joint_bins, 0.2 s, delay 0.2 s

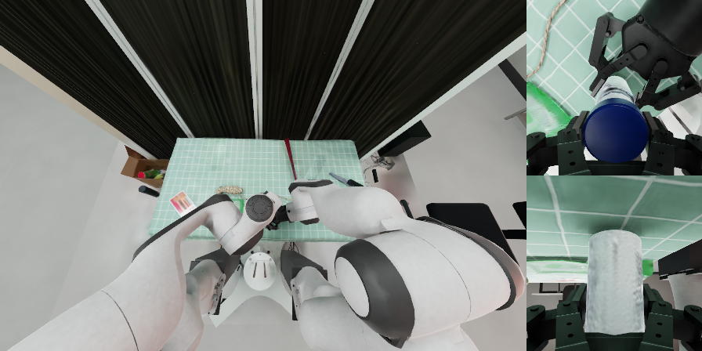R joints 3 18 8 -153 83 117 -35, 277 9 57, -22 88 -42, -97 -24 1, 43. L joints -41 -19 -1 -161 1 142 -45, 276 8 156, 1 1 -100, -67 -74 -2, 44. Camera 216 -4 860, 35 1 -94, 6 -100 1

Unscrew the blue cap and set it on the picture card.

128 128 128 128 128 128 128 8 141 127 114 129 120 127 51 13
